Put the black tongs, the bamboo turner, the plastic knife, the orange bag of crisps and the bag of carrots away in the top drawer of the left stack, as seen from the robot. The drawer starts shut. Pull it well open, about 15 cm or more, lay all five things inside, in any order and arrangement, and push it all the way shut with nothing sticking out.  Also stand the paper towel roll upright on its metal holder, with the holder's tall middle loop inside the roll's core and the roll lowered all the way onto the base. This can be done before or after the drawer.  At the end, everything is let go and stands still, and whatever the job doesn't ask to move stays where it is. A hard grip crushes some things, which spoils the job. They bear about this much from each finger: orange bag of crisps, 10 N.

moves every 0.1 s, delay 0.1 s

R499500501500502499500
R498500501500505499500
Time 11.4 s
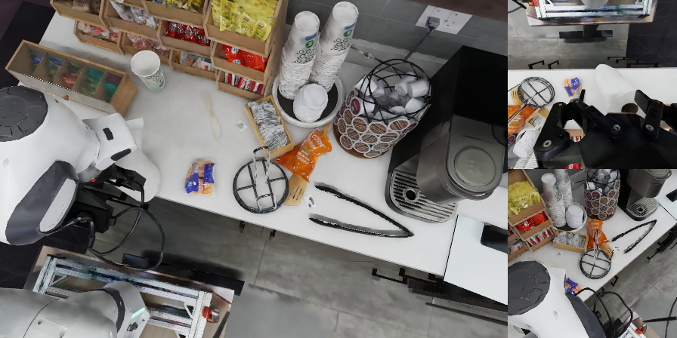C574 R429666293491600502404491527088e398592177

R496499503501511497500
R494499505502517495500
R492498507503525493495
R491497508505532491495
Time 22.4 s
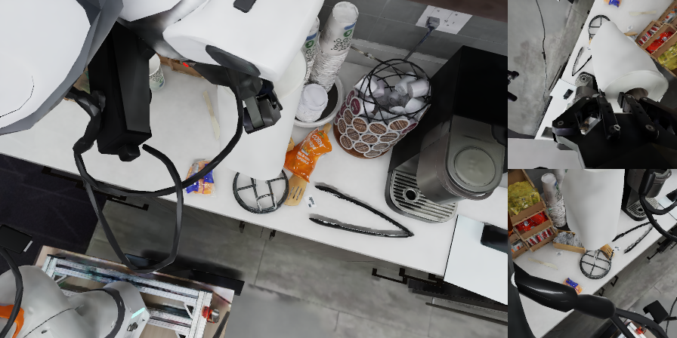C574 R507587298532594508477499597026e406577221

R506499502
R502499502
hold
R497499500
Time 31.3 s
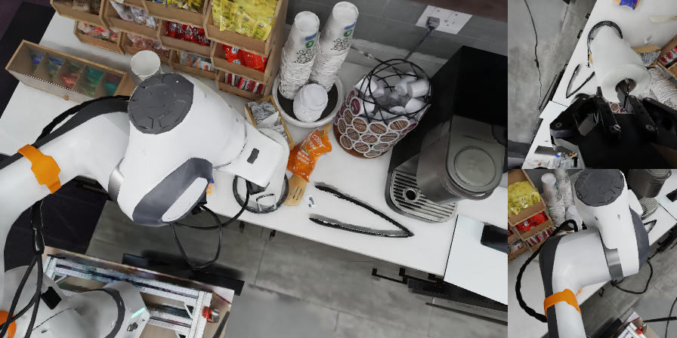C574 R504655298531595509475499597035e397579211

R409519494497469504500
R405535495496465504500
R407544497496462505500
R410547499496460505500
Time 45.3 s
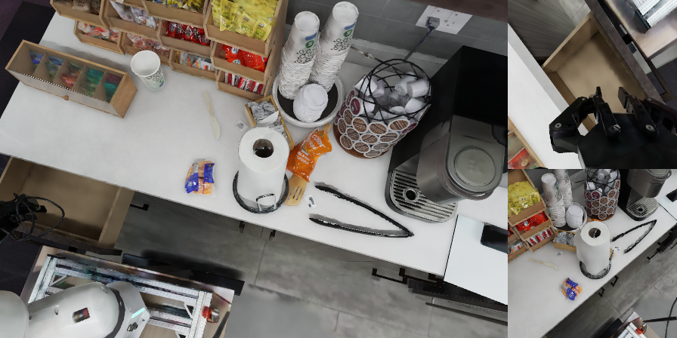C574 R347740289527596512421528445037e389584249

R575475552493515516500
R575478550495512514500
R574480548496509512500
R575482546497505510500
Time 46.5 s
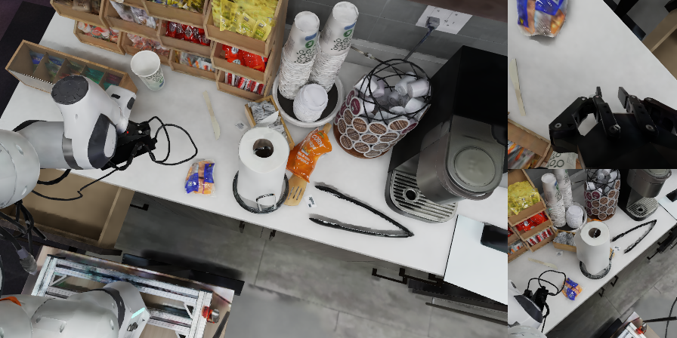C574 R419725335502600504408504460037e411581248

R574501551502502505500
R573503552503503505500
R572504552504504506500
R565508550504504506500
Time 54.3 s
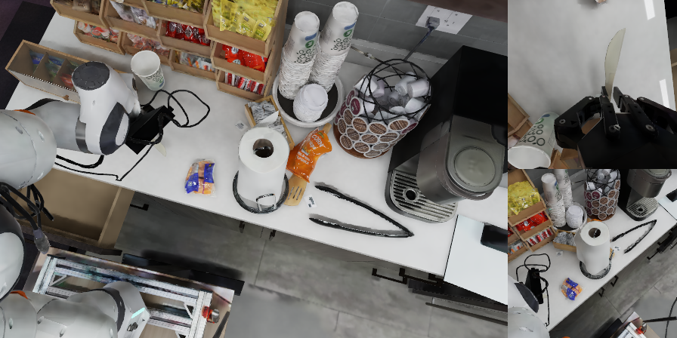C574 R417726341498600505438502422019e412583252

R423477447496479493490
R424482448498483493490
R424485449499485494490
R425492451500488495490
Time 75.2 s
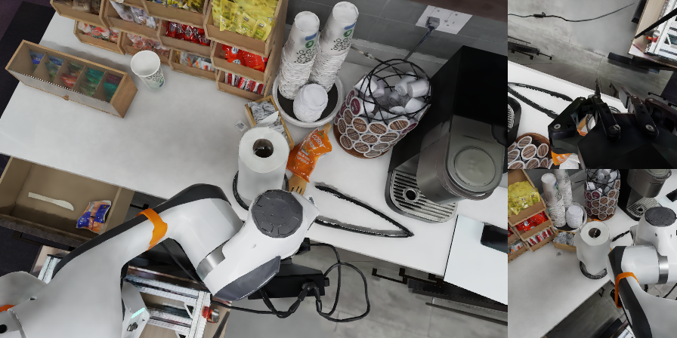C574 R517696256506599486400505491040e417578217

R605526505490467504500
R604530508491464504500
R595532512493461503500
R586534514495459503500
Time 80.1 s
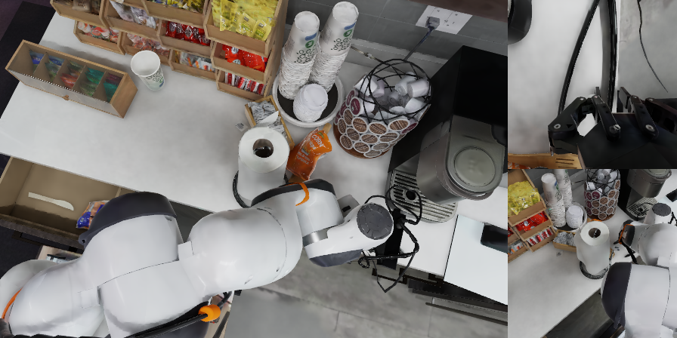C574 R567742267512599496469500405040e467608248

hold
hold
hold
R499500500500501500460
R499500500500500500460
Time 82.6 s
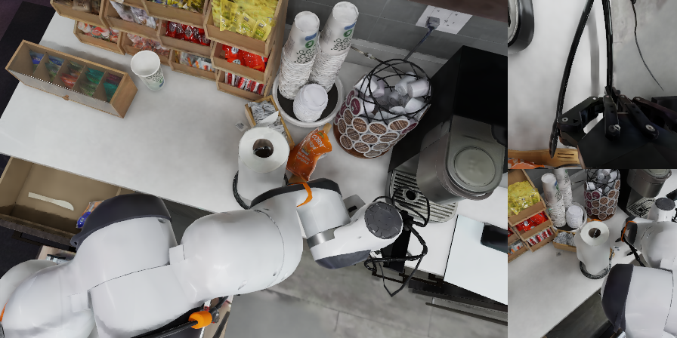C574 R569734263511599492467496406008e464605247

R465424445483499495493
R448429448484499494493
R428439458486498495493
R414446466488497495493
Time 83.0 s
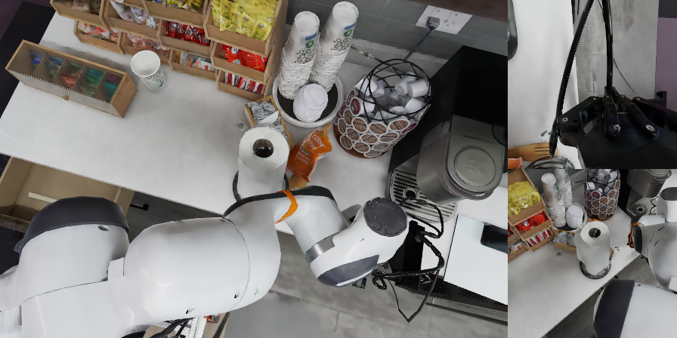C574 R565712246517595474468480407008e452593242

R403455477491497495493
R397461484494496495493
R393470496496496496493
R392476504498496496493
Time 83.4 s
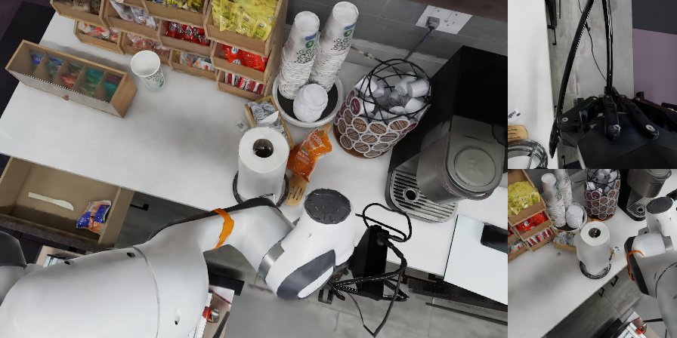C574 R542700238520590461469468411008e431581231

R392485515499496496493
R395490522500496496493
R398497528500497496493
R402501531501497496493
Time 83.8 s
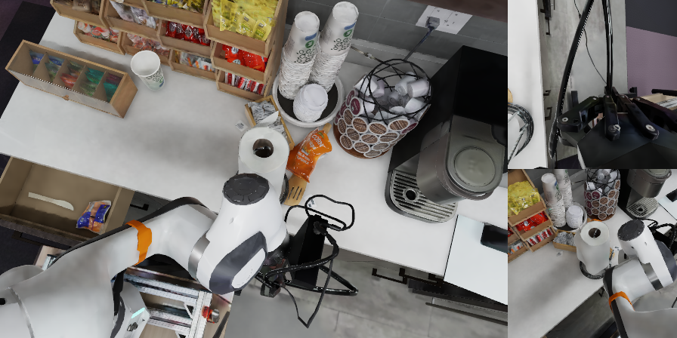C574 R513696242522588457471464411008e411577217

R406506535501498496493
R408510537503498497493
R410512538503499498493
R412513537503499498493e484509468
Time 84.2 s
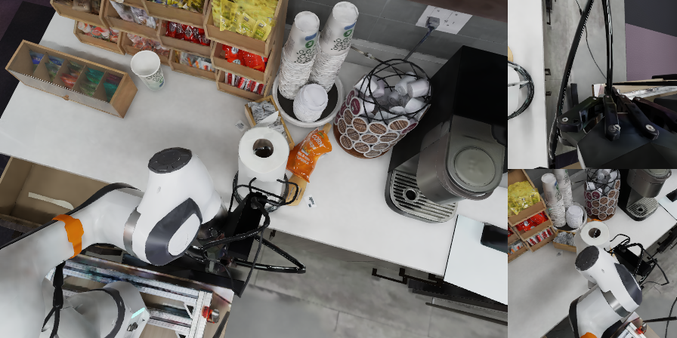C574 R486698253524587456472463412008e399579209

R413514535503500498493e493508472
R413515533503500498493
R413517530503500499493
R413518526
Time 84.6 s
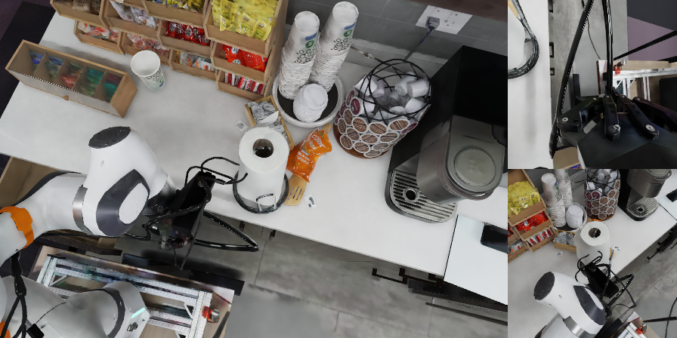C574 R460702264525587457472464411008e397580204

R413520521
R413521516
R413525510
R413528505
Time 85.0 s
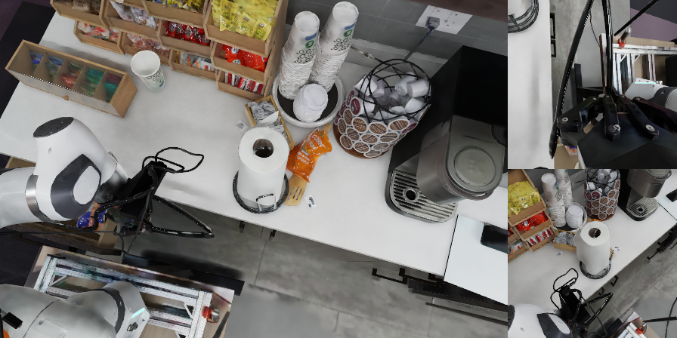C574 R433708271525587458472465411008e398580204

R414532502501500499493
R414536501
R415542502503499499493
R415545503503499499493
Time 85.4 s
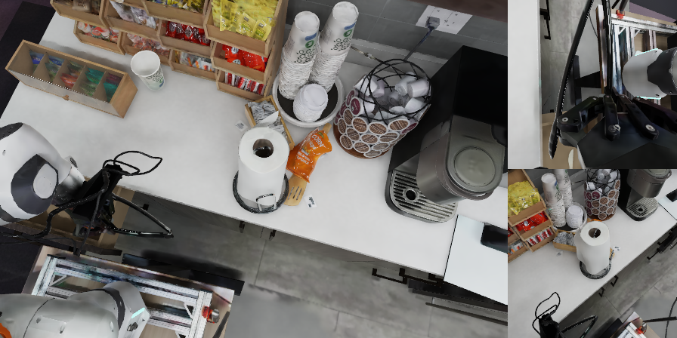C574 R408716271527587458472465410008e399579210

R415549504503499499493
R414552505503499500493
R414556511504497500493
R415560516504496499493
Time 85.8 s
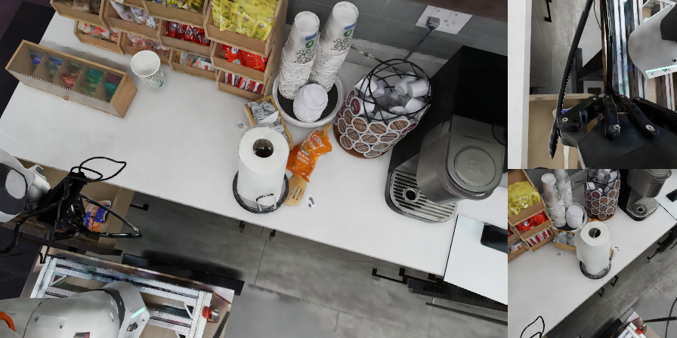C574 R385728271531588463475470408008e398578227

R419563525506493497493
R420567531507492497493
R424570538508490496493
R429572544509489494493
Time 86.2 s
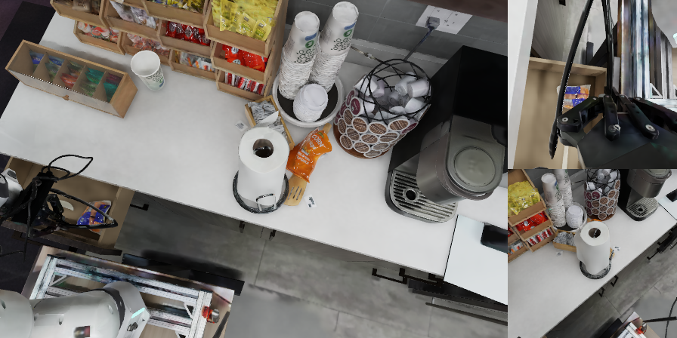C574 R364742278539588474483479404008e393586255

R436571548510488494493
R443569551512488493493
R451563551514490496493e444561532
R457557551515491499493
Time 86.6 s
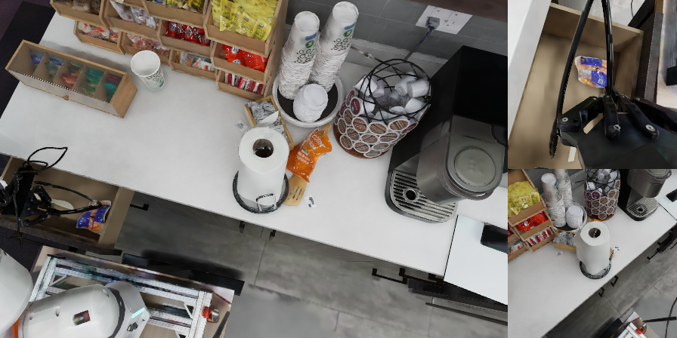C574 R346760290545588488495490401008e380603275

R468546547517496507493
R475538544519500516493
R487528535518503521493
R496519526516505524493
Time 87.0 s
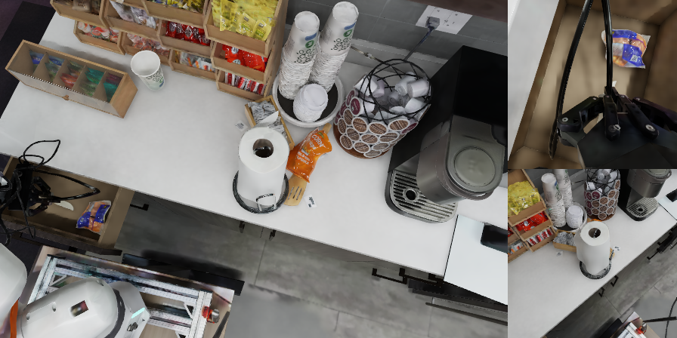C574 R337774304540591505499506400008e370614280

R501516515512505522493
R502515507510505520493
R500516501506504515493
R497518498503502510493
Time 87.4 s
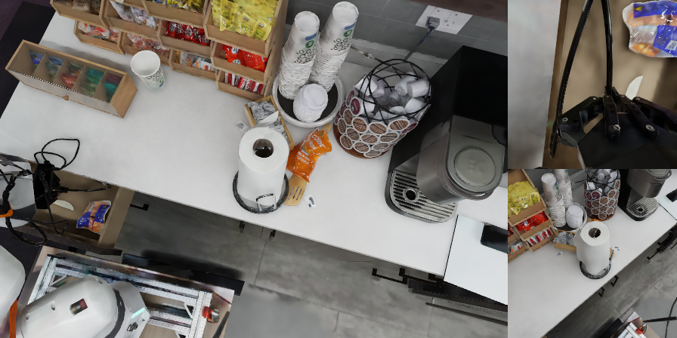C574 R338780313522596517491520402008e370616281

R494514495501501506493
R492509495500500505493
R491505496500499504493
R492502496500498504493
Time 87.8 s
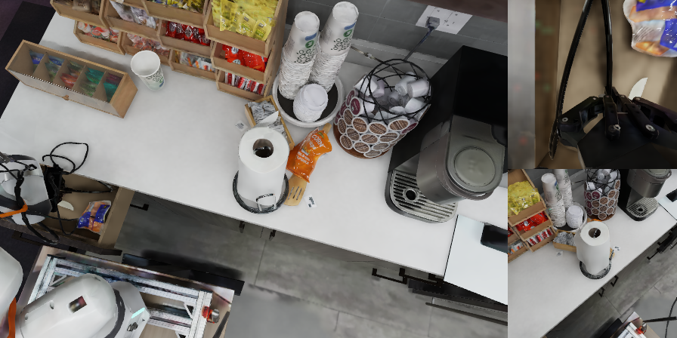C574 R339783313518597519487521403008e368618281

R493501496500498503493
R494501496500499503493
R496501496
R497501497
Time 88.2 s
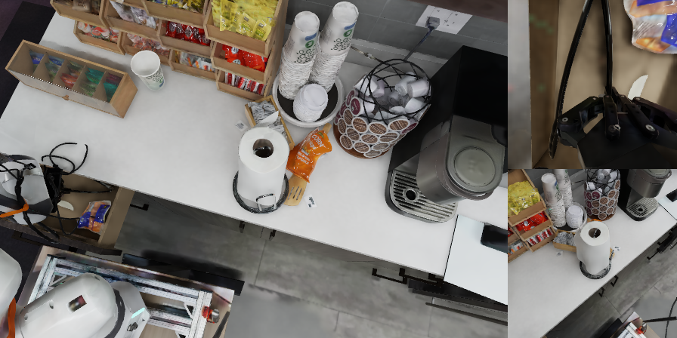C574 R337784313516597519488521403008e367619281

R499500498
hold
hold
hold
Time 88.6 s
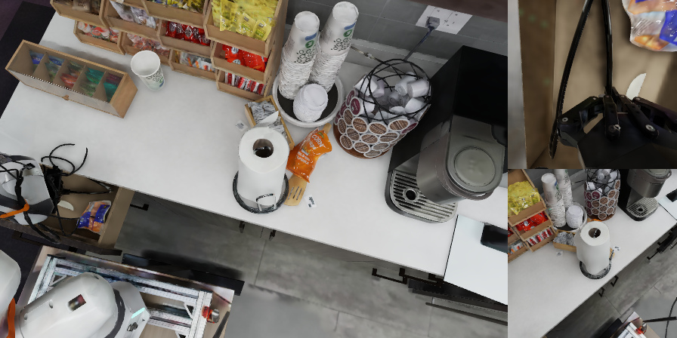C574 R337784312515597519488521403008e367619281

R501499500500500500523
R500499500500500500523
R500499500500500500522
R500499499500500500512
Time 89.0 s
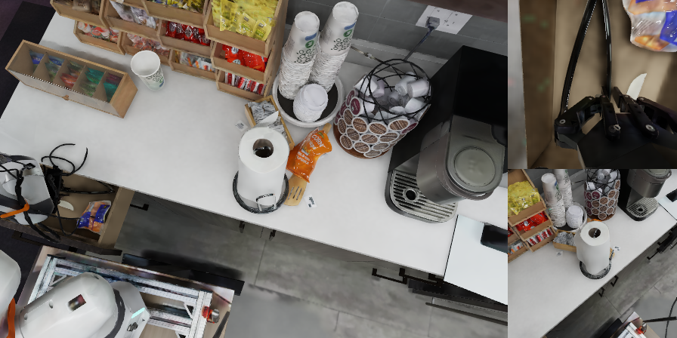C574 R337784312515597519488521403023e367619281

R500488497
R499478494
R506460484498501501500
R513444472496503502500
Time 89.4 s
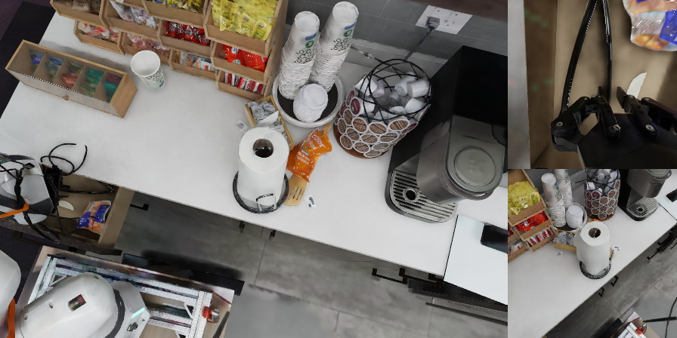C574 R336783312515597520487521403031e368617280

R534436458492507502500
R552433449489510503500
R574439450485514503500
R587446454484517504500
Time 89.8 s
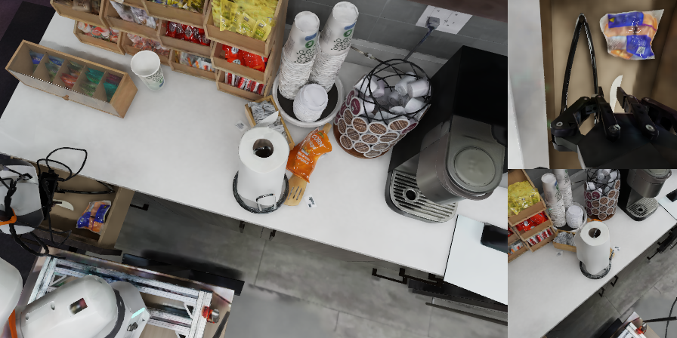C574 R342769303513598512479514403031e377605275

R596454462483520503500
R599460468483521503500
R598463473484521503500
R599465475485520502500
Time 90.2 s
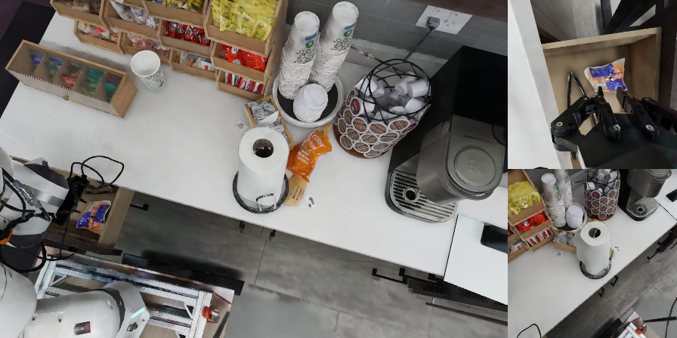C574 R367758294508599492457496410031e398592268

R598464475486520501500
R596462474486519500500
R592456472488518500500
R588451471490518501500
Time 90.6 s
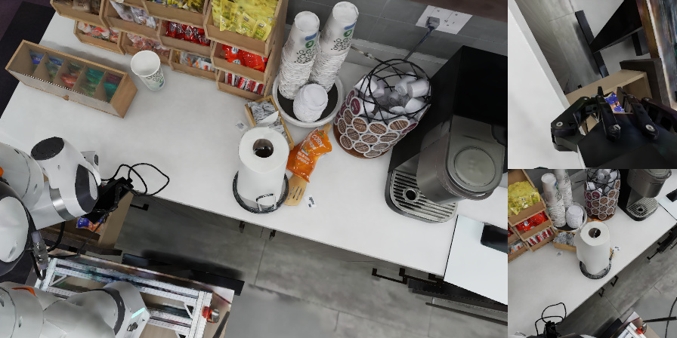C574 R395750290500597476437481425031e411584255

R582444470494517502500
R577439469496517502500
R573435466499516502500
R569434464500516502500
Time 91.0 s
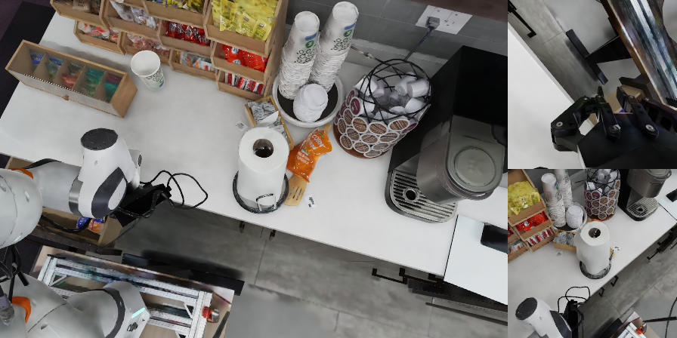C574 R420736284493595469424475440031e407578237

R565433462502516502500
R563434461502515503500
R562435460503514502508
R562435461503514502508
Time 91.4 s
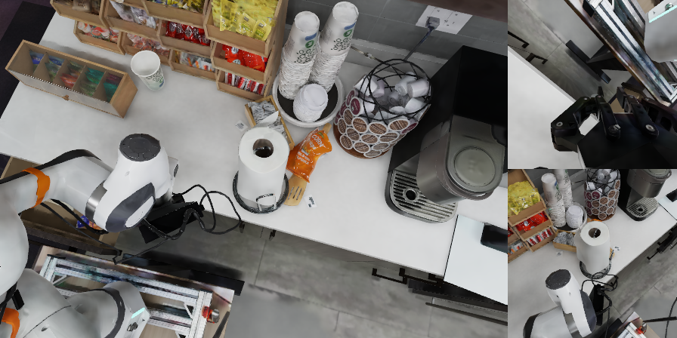C574 R442718275487595473414475455032e398578219

R562435462503514502511
R561436462503514502500
R565440466503514502510
R568443470503515503506
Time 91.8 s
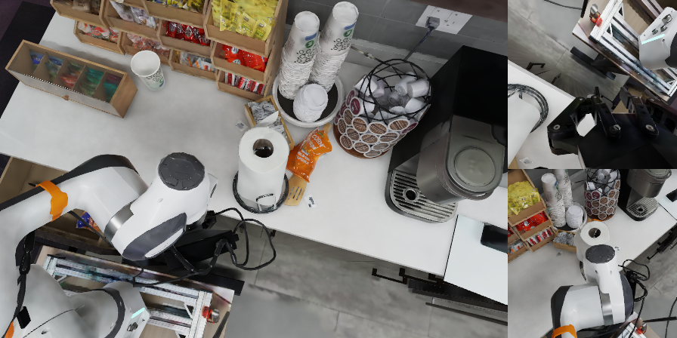C574 R462700265484597479407478470043e392579211

R574452479503515504513
R579460486502515506508
R585474498502514508516
R589485507501514509509
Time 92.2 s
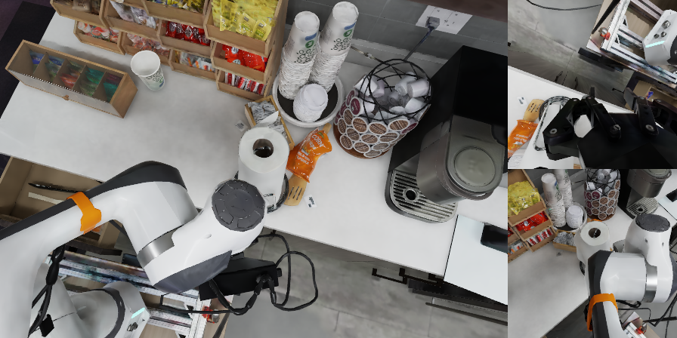C574 R485685258483598488403482486058e397579213

R591499520501513511516
R590508530502514512509
R587517542504514514515
R584523550505515514507
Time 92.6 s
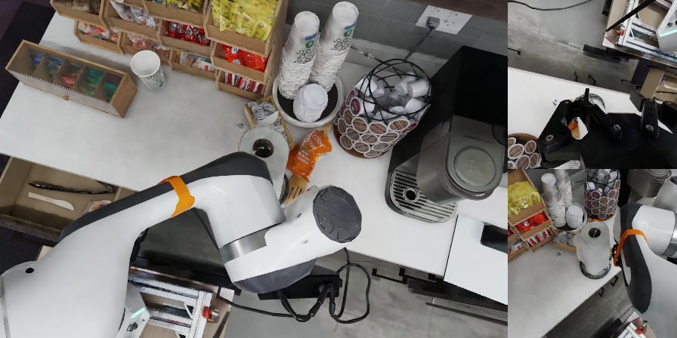C574 R511683261478597494402478501076e419578225

R576529560507516515510
R570532567508517515500
R559536575510517516506
R550538580512518516500
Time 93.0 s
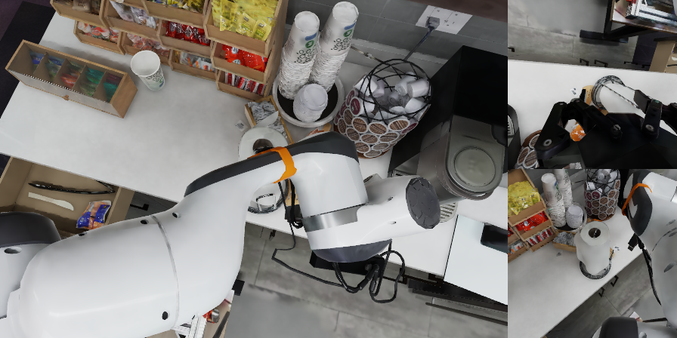C574 R532691277469595505406469517087e444588239

R540540583513517516500
R533541585514517516500
R526538580514515516500e556566515
R522534575514513515500
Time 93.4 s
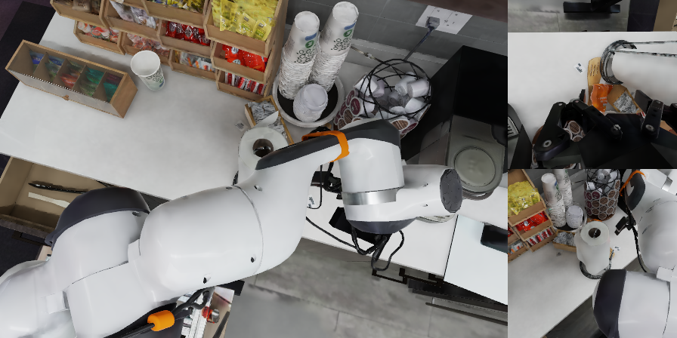C574 R544704299461590521415456530088e462603249

R518528564513511513500
R515522556512510511500
R509516543510507509500
R505511535509505507500
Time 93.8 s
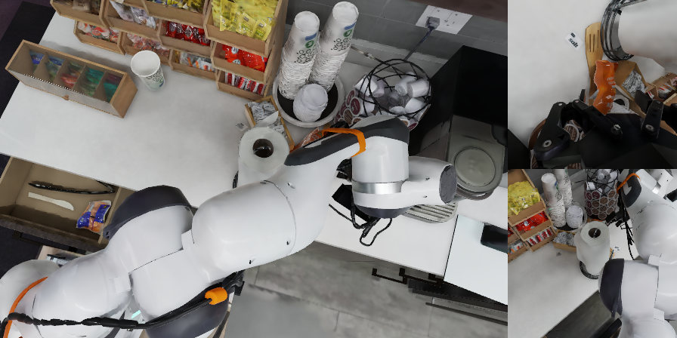C574 R549715316457584534424446536088e472618252

R502504524507502505500
R501498517506501504500
R501495512506501503500
R500493510506500503500
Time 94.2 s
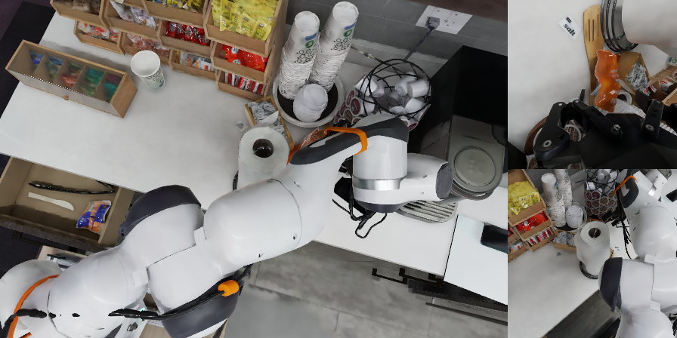C574 R550719321456582537426444537088e475623254

R499494509506500503500
R498495508505500504500
R498496506504500503500
R498498503503499503500
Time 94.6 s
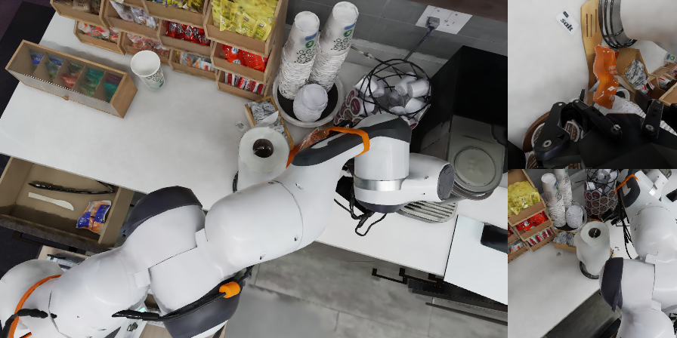C574 R550718323456580540427442536088e475624253

R498499502
hold
hold
hold
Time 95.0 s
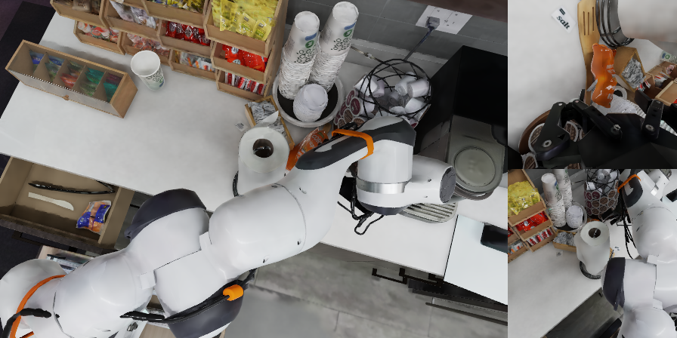C574 R550717324454578541429439535088e476625253

hold
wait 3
R495509502
R491517505
R486526510
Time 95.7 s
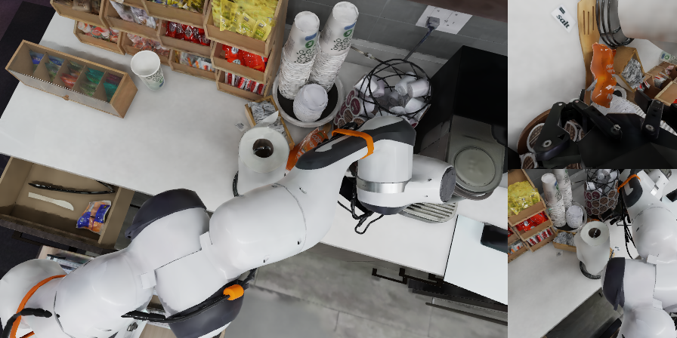C574 R549718324453578541428439534088e476625253

R482532514
R482534516
R483533516500502498500
R486527512500502497500
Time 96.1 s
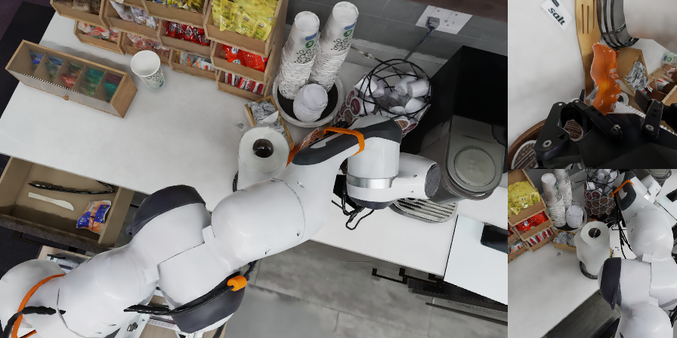C574 R545726328451577541429438533088e476627255

R489522509500502497500
R493513504499502497500
R497507502499502498500
R499504500499502498500
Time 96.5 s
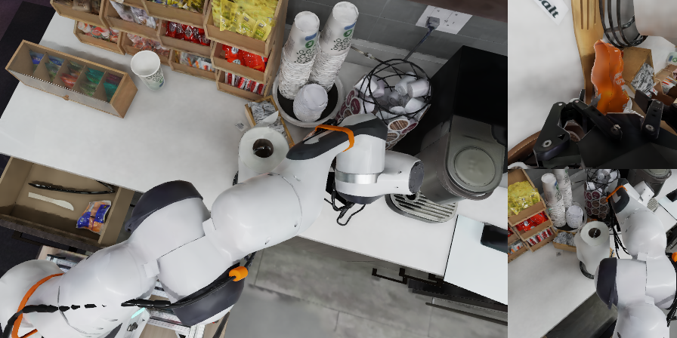C574 R541731331452578541429438533088e475628257

R500503500500502498500
R500503500500502498500
R500503499500502498500
R499502499
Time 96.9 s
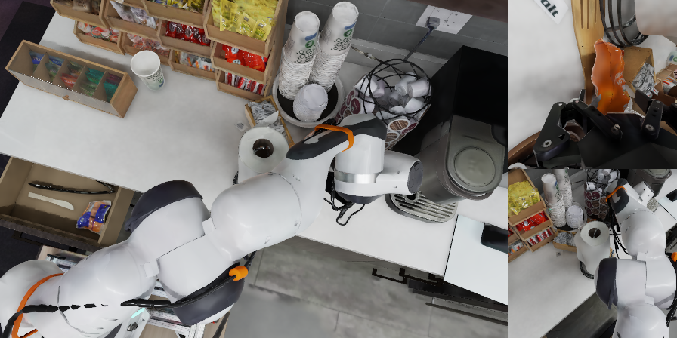C574 R541732331452578541429438534088e475628257

R498500499
R497498500
R497496500
R498496500
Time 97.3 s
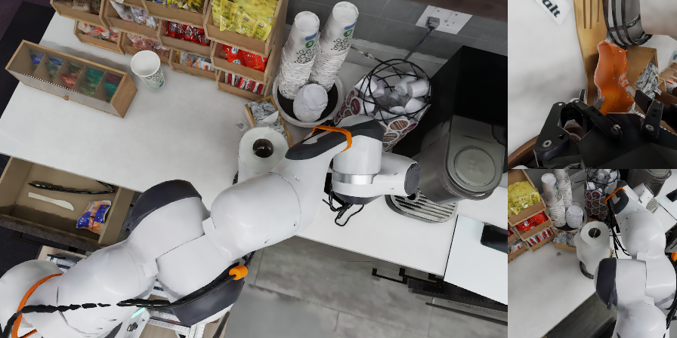C574 R541733331454578542429439535088e475627257

R499497499
hold
hold
R501502499
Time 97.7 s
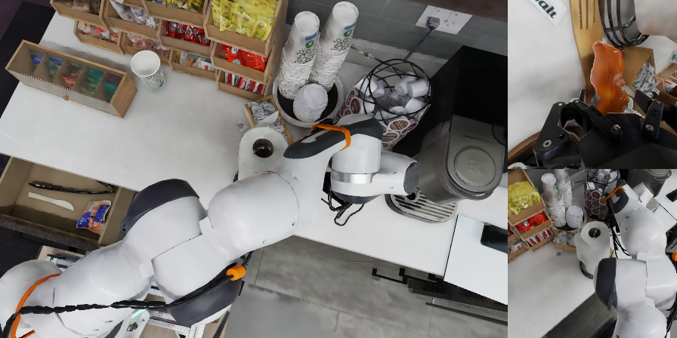C574 R541732331454578542428439535088e474626257

R501502500
R502501500
hold
R502501500
R502501500
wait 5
R502501500500500500468
R501501501500500500468
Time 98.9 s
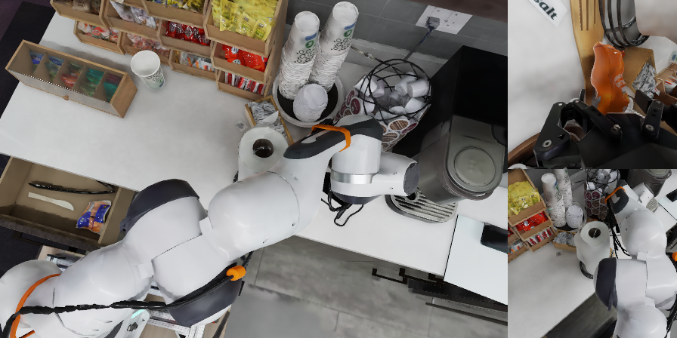C574 R541732331454578542428439535087e474626257

R501501501500500500470
R501501501500500500480
R501501501500500500491
hold
